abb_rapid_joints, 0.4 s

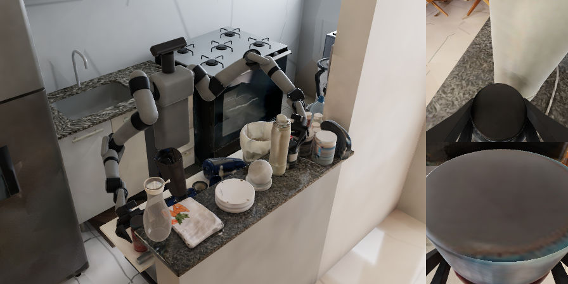R joints 39 31 45 -121 33 20 -28, 391 -468 67, 94 0 -34, 0 -100 0, 88. L joints 42 140 47 -95 101 -9 -57, 550 212 254, 30 -81 -50, -94 -35 0, 46. Camera 1431 -1022 1284, -62 55 -56, 67 75 0
T_ROB_R: MoveAbsJ [38.7,31.2,45.0,-120.7,33.0,19.7,-28.4], vmax, fine, tool0;
T_ROB_R: g_MoveTo 87.7;
T_ROB_L: MoveAbsJ [42.4,140.2,46.8,-95.0,100.5,-8.7,-56.8], vmax, fine, tool0;
T_ROB_L: g_MoveTo 45.6;

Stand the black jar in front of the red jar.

T_ROB_R: MoveAbsJ [39.8,31.2,46.7,-122.7,34.1,21.2,-28.5], vmax, fine, tool0;
T_ROB_R: g_MoveTo 89.9;
T_ROB_L: MoveAbsJ [41.2,139.2,46.6,-95.8,100.2,-8.0,-57.0], vmax, fine, tool0;
T_ROB_L: g_MoveTo 0.0;
